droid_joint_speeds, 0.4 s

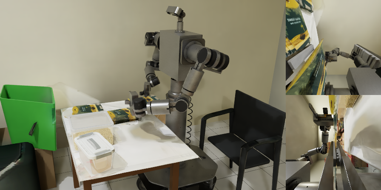R joints 94 -61 9 94 41 26 -119, 212 -89 176, 42 91 -1, -1 -1 -100, 2. L joints -109 -97 123 -61 -99 63 10, 361 0 222, -9 -100 0, 0 -1 100, 78. Camera 905 1739 908, -32 -88 -34, -94 34 0

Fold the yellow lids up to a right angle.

[0.00, 0.00, 0.00, 0.00, 0.00, 0.00, 0.00, 1.00, 0.12, 0.12, 0.14, -0.43, 0.06, -0.14, -0.28, 0.01]
